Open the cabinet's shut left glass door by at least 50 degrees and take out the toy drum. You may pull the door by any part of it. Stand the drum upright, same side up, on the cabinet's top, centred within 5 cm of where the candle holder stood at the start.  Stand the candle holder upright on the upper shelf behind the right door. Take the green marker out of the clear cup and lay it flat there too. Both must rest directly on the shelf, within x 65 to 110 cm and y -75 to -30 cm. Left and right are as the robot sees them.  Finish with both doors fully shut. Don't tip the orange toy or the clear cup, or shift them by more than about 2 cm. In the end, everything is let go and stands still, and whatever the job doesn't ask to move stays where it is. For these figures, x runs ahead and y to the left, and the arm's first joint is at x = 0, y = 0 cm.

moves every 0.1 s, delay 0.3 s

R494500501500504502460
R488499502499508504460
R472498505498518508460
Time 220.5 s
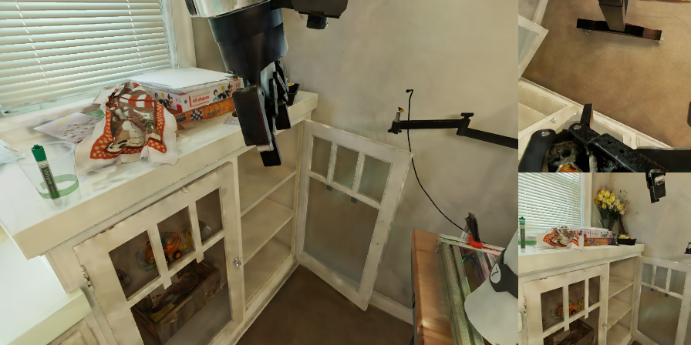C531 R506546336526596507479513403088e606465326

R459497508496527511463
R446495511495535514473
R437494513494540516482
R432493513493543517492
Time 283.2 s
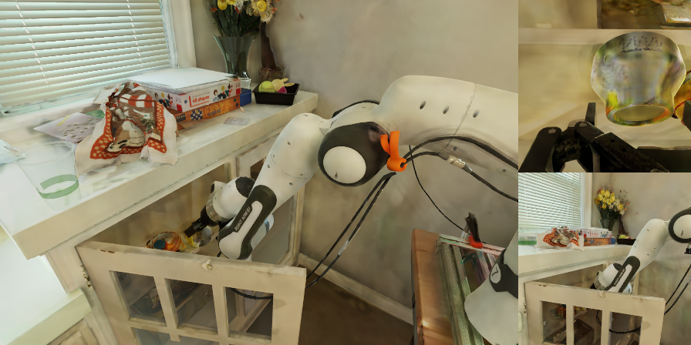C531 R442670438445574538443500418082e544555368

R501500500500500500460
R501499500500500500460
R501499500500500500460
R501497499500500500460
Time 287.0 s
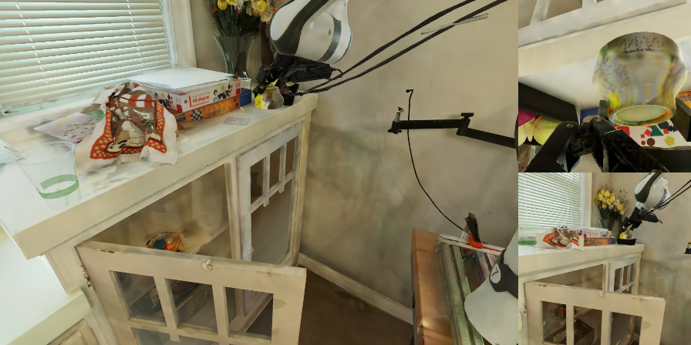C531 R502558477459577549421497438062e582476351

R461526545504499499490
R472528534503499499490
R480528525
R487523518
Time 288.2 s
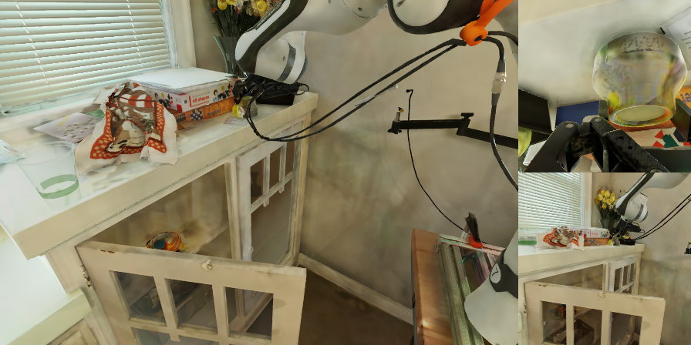C531 R485573493458576551422499438062e565493365

R497501507503499500490
R497501507
R498501505
R499500503
hold
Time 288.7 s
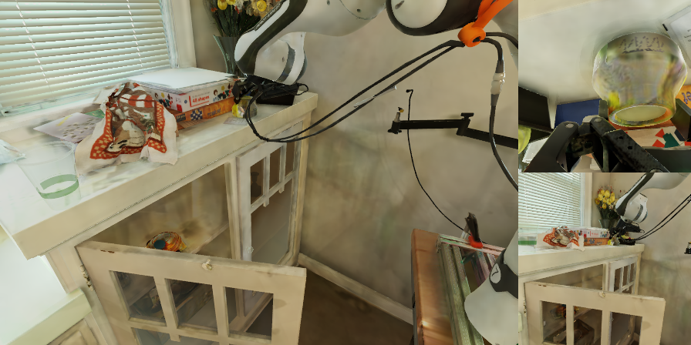C531 R484574494458575552422500437062e565494365

hold
hold
hold
R500500499500500500516
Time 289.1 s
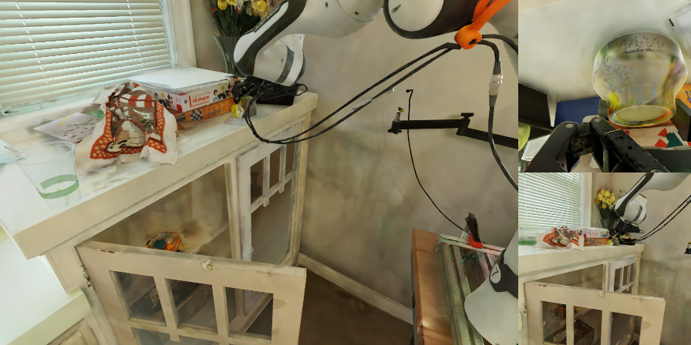C531 R484574495458574552422500437062e564495366

R500500499500500500516
R500500499500500500516
R500500499500500500511
R503495496
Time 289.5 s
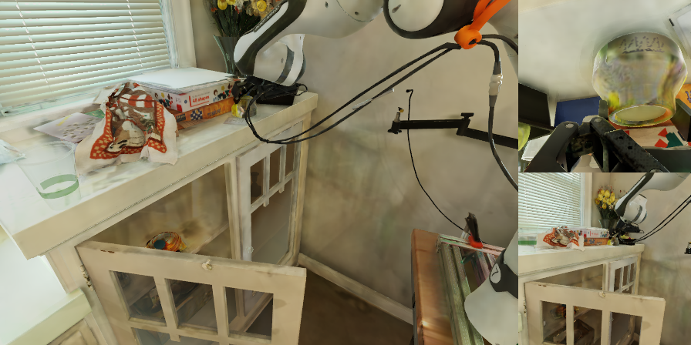C531 R484574495458574552423500437067e564495366

R505491494
R512483485
R519475476499501500500
R532479462497505499500
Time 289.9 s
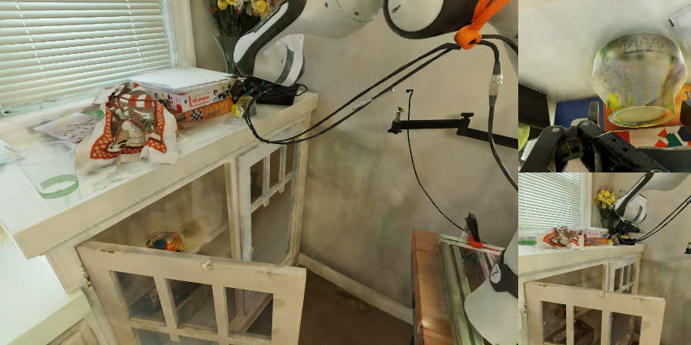C531 R484574495458574552422501437078e565494366

R544485450495508497500
R553502440493512497500
R558516435492515497500
R554524433491516497500
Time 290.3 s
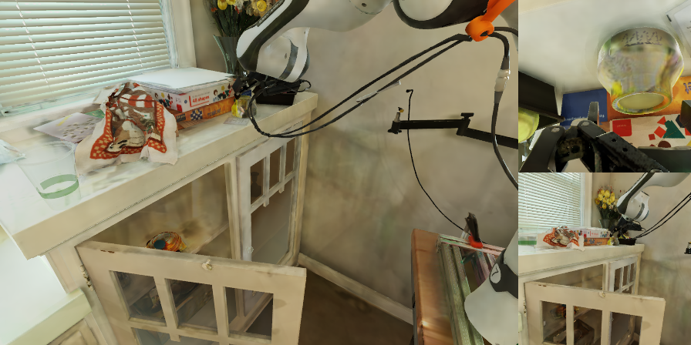C531 R487569493459573554421501438078e567490362

R547527433491515497500
R536525433492513499500
R528524434492511500500
R517522433493508500500
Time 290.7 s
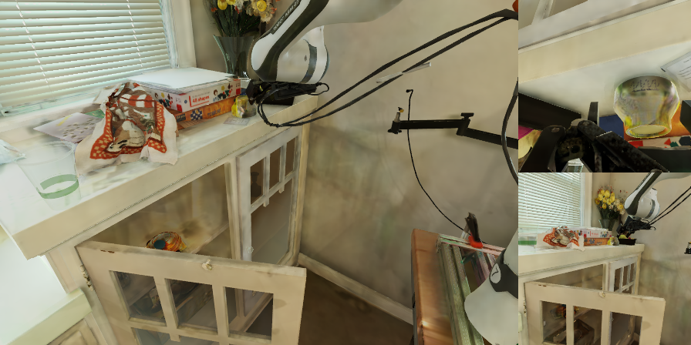C531 R502573477471578555413503450078e571481349

R509520433493506500500
R502519431493504501500
R498519430493504501500
R496520427492503501500
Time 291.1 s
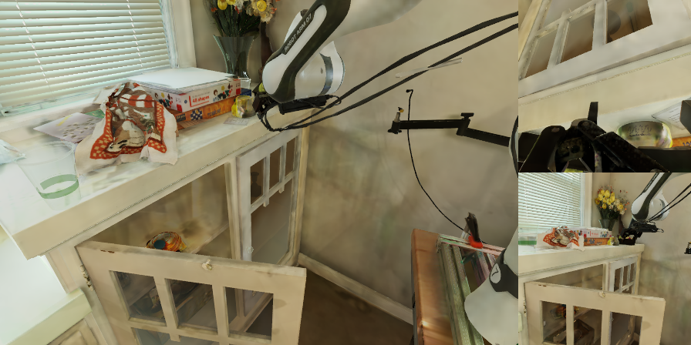C531 R507579461477581554410503457078e572478338

R494520426492503500500
R493522422492503499500
R493524419492504499500
R492526415492505498500
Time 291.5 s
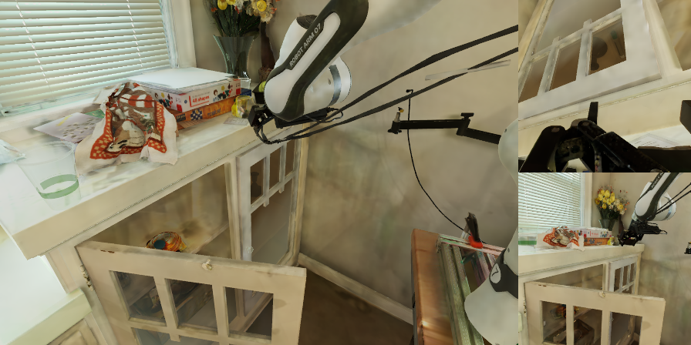C531 R504582444477583551410502457078e574476328

R492527412492505497500
R492527411493506497500
R493526411493506496500
R493525413494507496500
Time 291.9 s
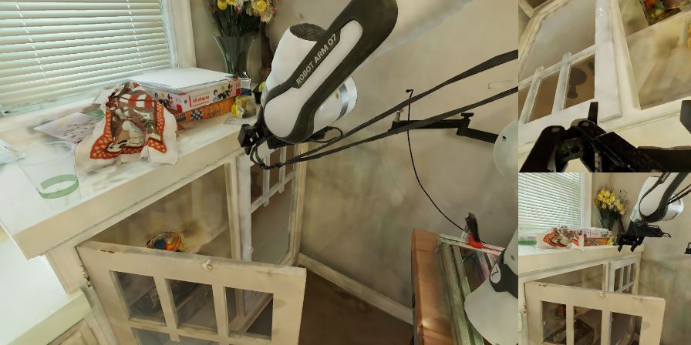C531 R497589415477587543410498456078e577475315

R493524414494507496500
R494523415495507496500
R494523415495507496500
R496521414496507496500e516513459
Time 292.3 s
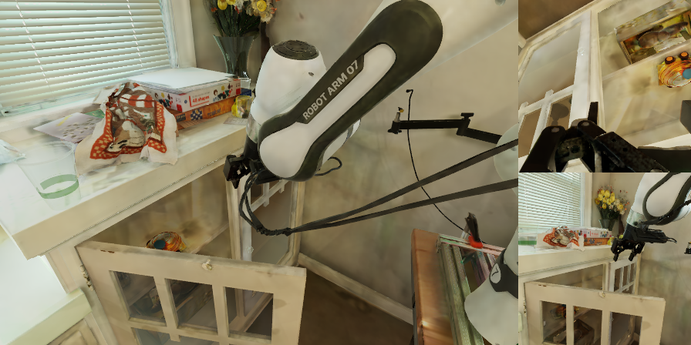C531 R491597386479591536410497456078e580477302

R498518414497507497500e519513459
R500514414498507497500
R502512415499507497500
R504519429500507497500
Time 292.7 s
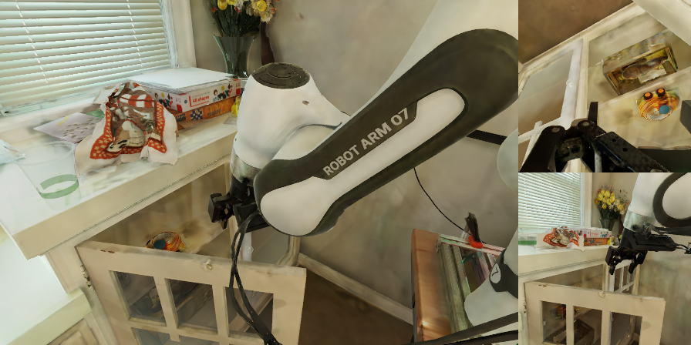C531 R488602362482593532410497457078e584480291

R505526444501507497500
R507538472501507498500
R508546493501507498500
R506541508501507499500
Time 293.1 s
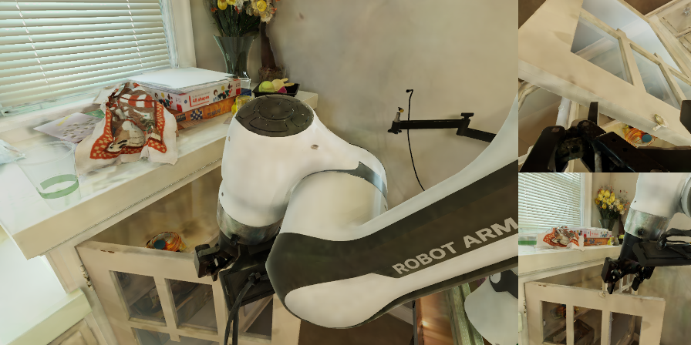C531 R487607334484594530409498458078e589484282

R504534514501506499500
R501519512501505500500
R500508507500504500500
R500502503499503500500
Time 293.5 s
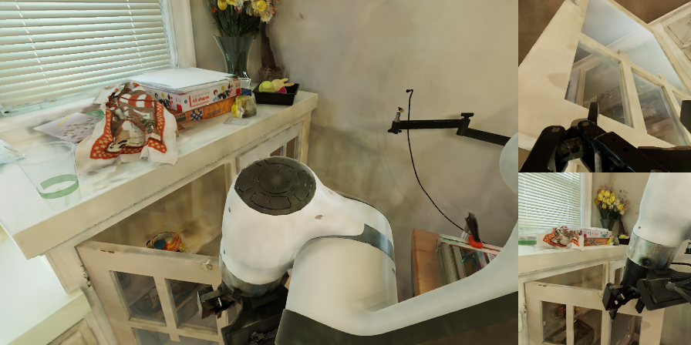C531 R489621329487594532408500460078e586490276

R500500501499503501500
R501500501499503500500
R502500501499503500500
R502500501
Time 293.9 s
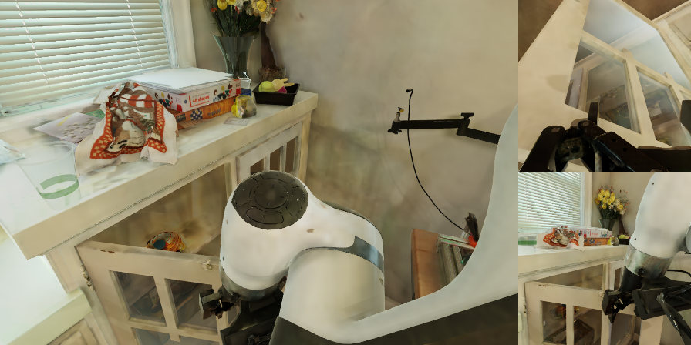C531 R489623331487594533408500461078e582492276

R502500501
R502500500
R502500499
R502500498
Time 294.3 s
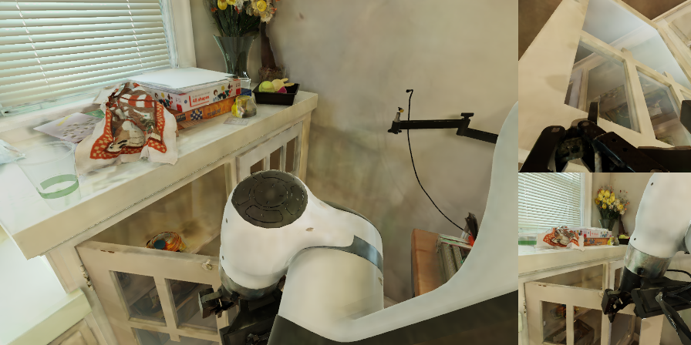C531 R489623331487594532407500462078e582492276

R502500498
R502500498
hold
R501500501
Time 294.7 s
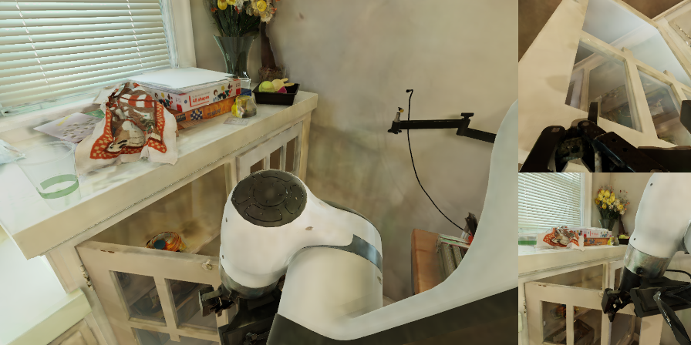C531 R489623331487594532407500464078e582492276

R501500503
R503500509
R504500515500499500500
R508500526501498501500
R510500535502496501500
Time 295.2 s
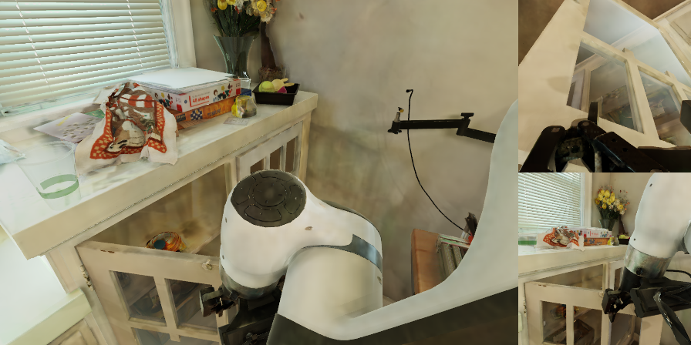C531 R489623331488594532407500464078e582492277

R512500547504493502500
R514500557504492502500
R514500569505491502500
R514500575505490502500
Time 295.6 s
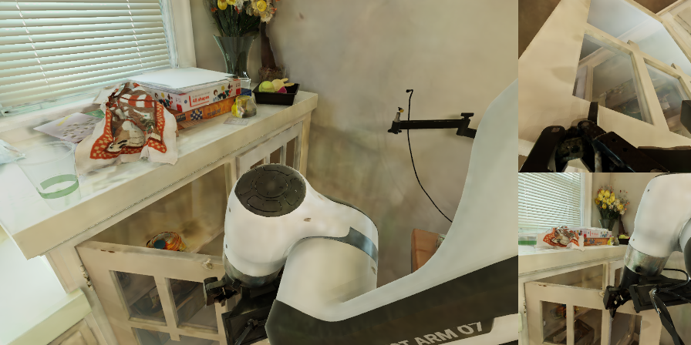C531 R490623338487593534406500465078e580491278

R510499574505490502500
R506498569505490502500
R501497561504489503500
R496497555504489503500e479489560
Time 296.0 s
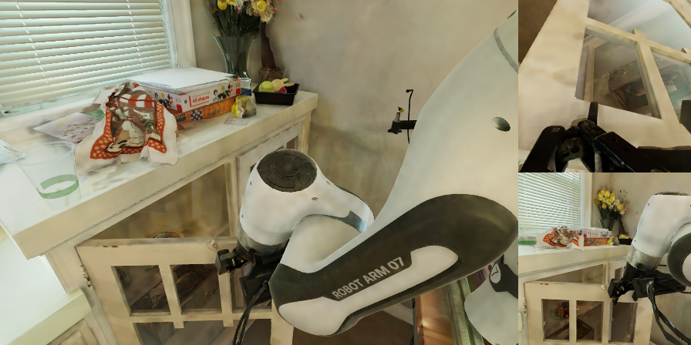C531 R493624360483590539409500459078e571490288

R492497549503488502500
R488496547503488502500
R484495546503488502500
R482495547504488502500
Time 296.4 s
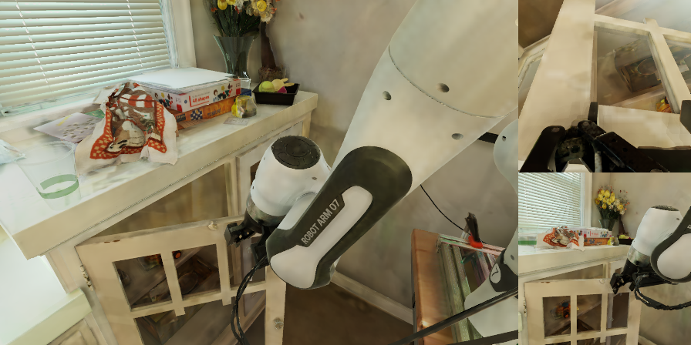C531 R493625378479588542411500455078e563489301

R479495549504488502500
R478496550505487502500
R474497552505487503500
R471497555506487503500
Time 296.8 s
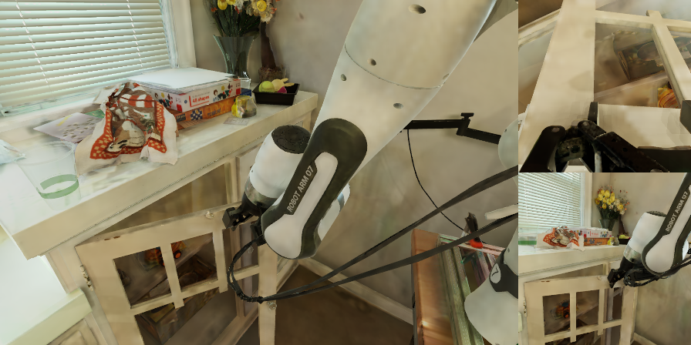C531 R489625392474587542414499448078e558489317

R468499554508488503500
R466501553509489504500
R466505545510490504500
R466509539510491503500
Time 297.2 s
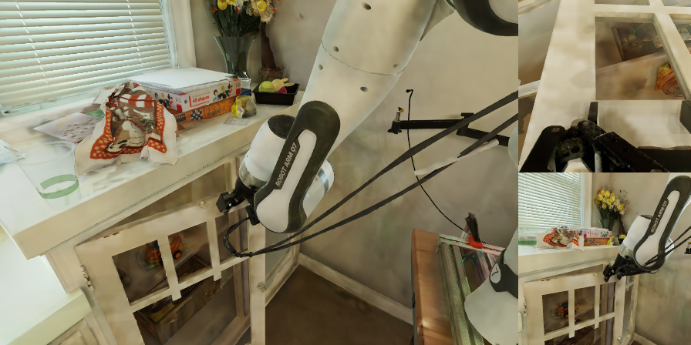C531 R481623408467584542419498442078e555491332

R469511532509491503500
R470511527509492502500
R475511521507492502500
R478510518507493501500
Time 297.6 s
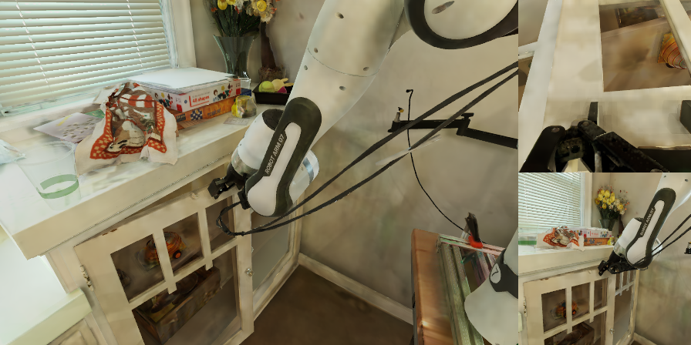C531 R472621422460579546422497437078e553495342

R483509512506494501500
R487509508505494500500
R491509502504494499500
R494508500503494499500
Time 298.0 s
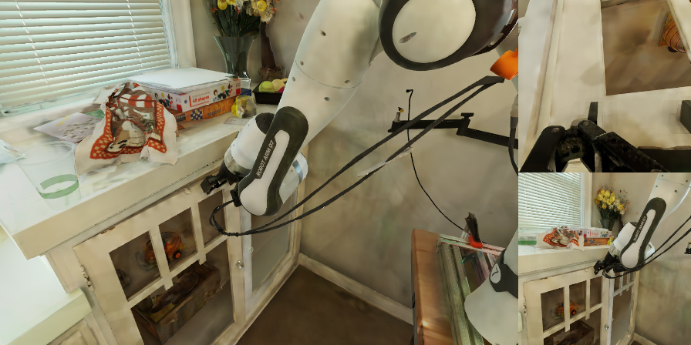C531 R465622429456576549424498435078e549501346

R496508499503495499500
R497507498503495499500
R497507498503495499500
R497507498503495499500
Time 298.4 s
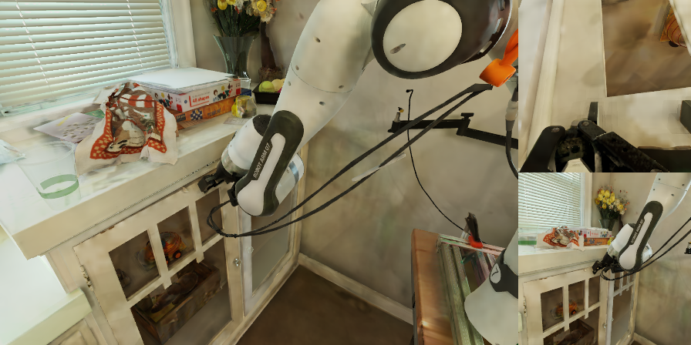C531 R464622430455575549424498435078e548503347

R498507498502496499500
R499505499502497499500
R499503500
hold
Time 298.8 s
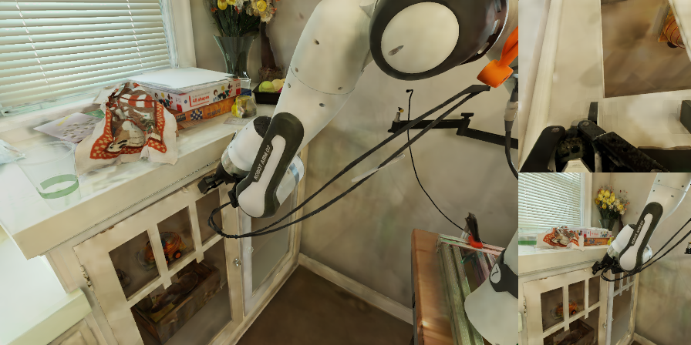C531 R463623430454574549426499433078e548503348

hold
hold
hold
hold
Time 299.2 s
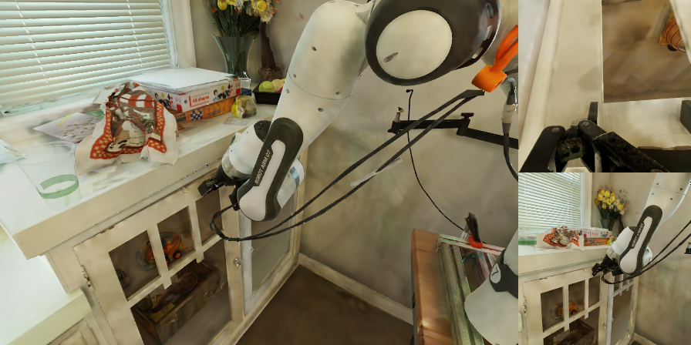C531 R463624430454574549428500431078e547505348

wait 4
R507499497498501499500
R513498495497501498500
R528498488495501496500
R542497482493501494500
R552496475491500492500
R557494471489500492500
R549492472490500493500
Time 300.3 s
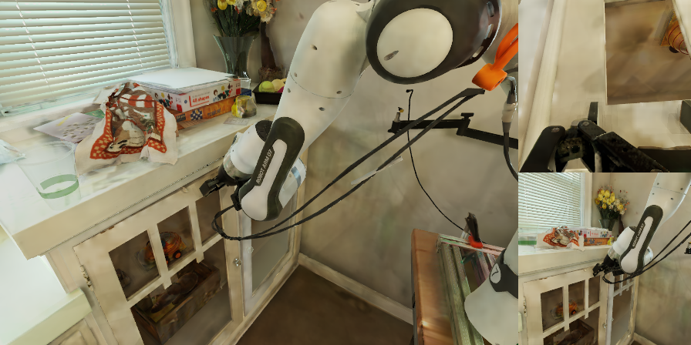C531 R467625430455575548427501431078e549502349

R541492475491500494500
R528493480493500496500
R518495484495500497500
R512497488497500498500
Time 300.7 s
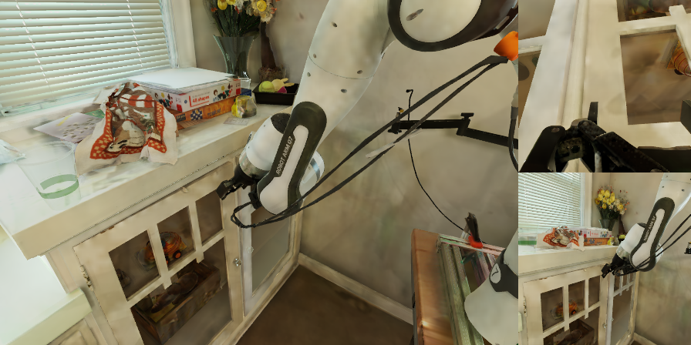C531 R479625426460581543427501432078e555496350

R509498491497500498500
R507499492497500498500
R507498493498500498500
R506497494
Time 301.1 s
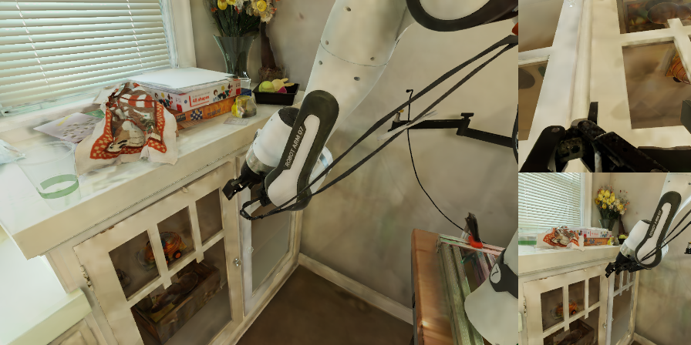C531 R482624424461582542427500431078e558492350

R505497496
R503498497
hold
hold
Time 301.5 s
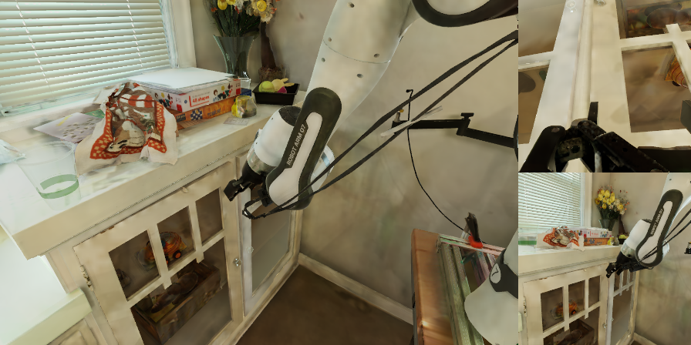C531 R484623422462583540427500431078e559491350

R499501500
R498502500
R498501501
R499501502
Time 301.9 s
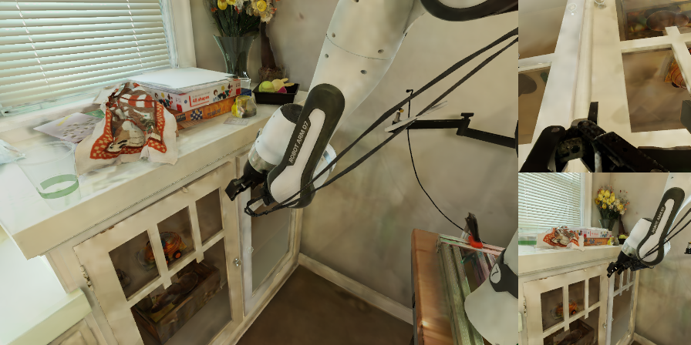C531 R484623422462584540427500431078e560490349

R500501502
R500501503
R500501503
R500502503
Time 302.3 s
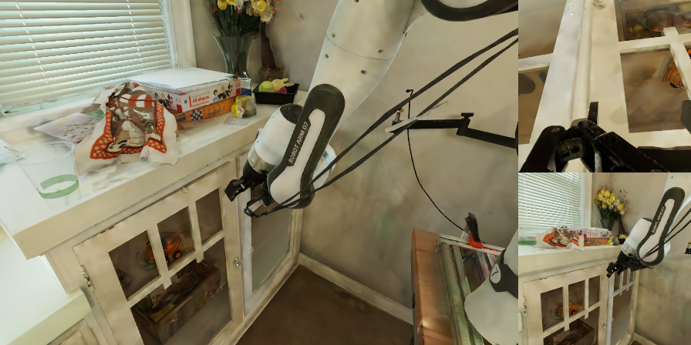C531 R484623421462584540427500431078e560490349

R499502502
R499502501
R499502501
R499502501
R499502501
R498501501
R498500501
R498499502
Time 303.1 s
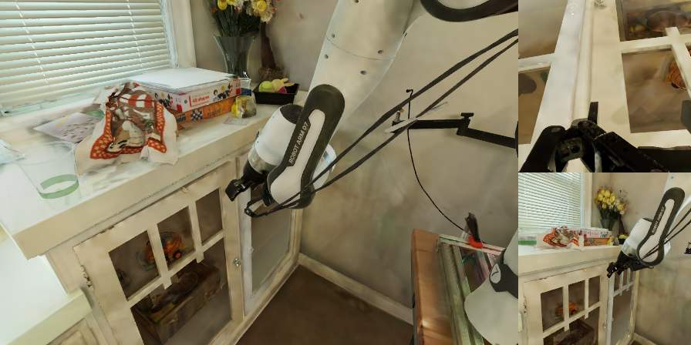C531 R484623422463584540427501431078e559490349

R498499501
R499500501
hold
hold
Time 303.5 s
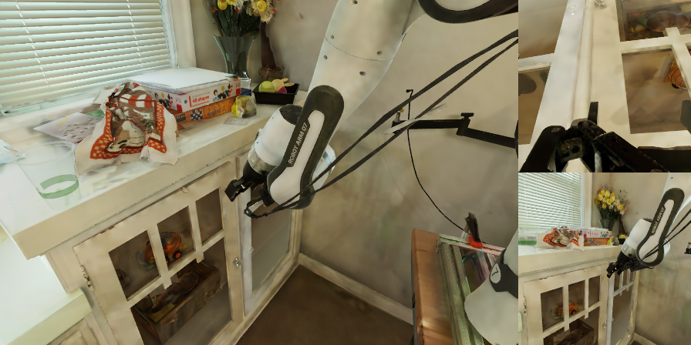C531 R484623422463584540427501431078e559490349

hold
hold
hold
hold
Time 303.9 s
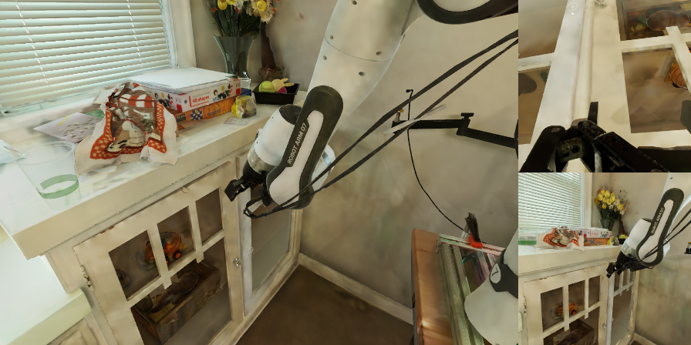C531 R484623422463584540427501431078e559490349

hold
hold
hold
hold
